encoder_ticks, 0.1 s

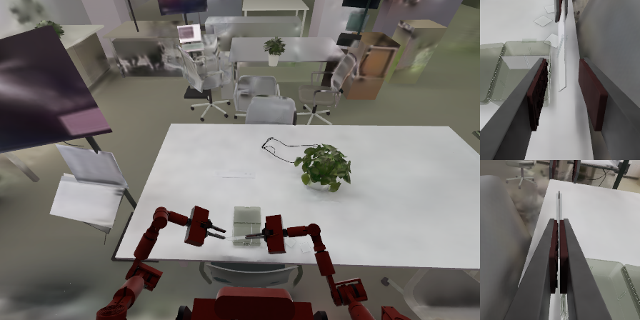R joints 136 -88 -105 -66 81 83 -75, 413 6 163, 2 95 -31, 99 3 14, 1. L joints -123 -78 115 -108 -73 90 38, 414 127 181, -1 -83 -56, -100 2 0, 24. Camera -63 16 1156, 71 3 -71, 3 -100 -1
3592,1045,851,1300,2968,2992,1191,1,647,1162,3355,821,1220,3072,2479,24

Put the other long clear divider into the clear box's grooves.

3592,1040,860,1301,2958,3000,1284,0,656,1148,3369,825,1241,3061,2485,22
